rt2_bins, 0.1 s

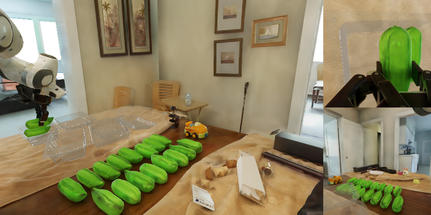R 381 684 108, -18 33 -93, 1 94 34, 46. Camera 201 -448 435, 64 72 -27, 75 -66 -2

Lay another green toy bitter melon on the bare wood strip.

0 128 128 128 128 128 128 235
